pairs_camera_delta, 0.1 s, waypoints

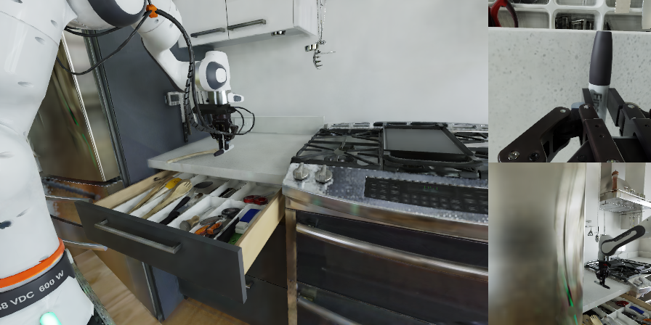R -82 -65 965, 5 94 34, -89 -11 44, 22. Camera 312, -8 -94 -32

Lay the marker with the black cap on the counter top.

position x=+26 y=+1 z=+49 rotation rx=-1.1 ry=+3.4 rz=-0.3 grip=-22
